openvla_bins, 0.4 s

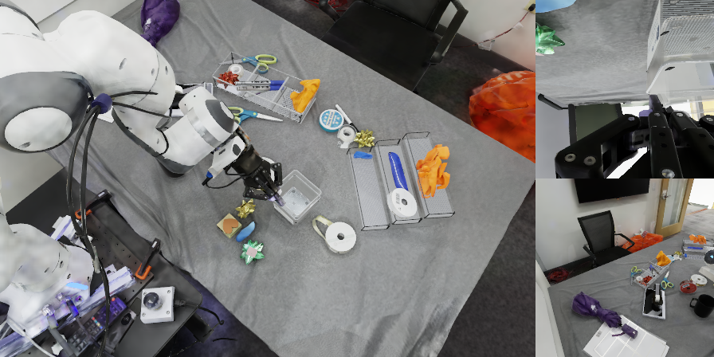R 32 58 954, 62 74 27, 69 -67 26, 3. Camera 985, 0 -45 -89

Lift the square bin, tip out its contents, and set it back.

128 128 128 128 128 128 0
